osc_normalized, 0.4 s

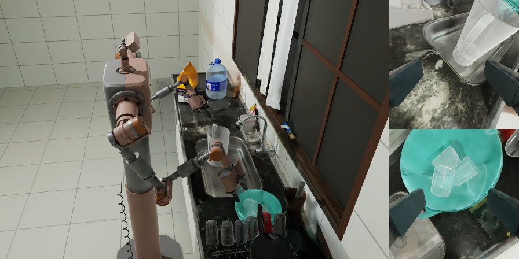R 505 -399 251, 41 -19 -89, -62 -77 -12, 78. L 465 367 212, 41 -65 -64, -66 -69 29, 78. Camera 111 -1550 1445, 12 82 -56, 99 -14 0

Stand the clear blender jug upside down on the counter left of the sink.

[0.151, 0.002, 0.015, 0.155, 0.283, -0.280, -1.00, 0.023, -0.085, -0.112, -0.254, -0.299, -0.250, -1.00]
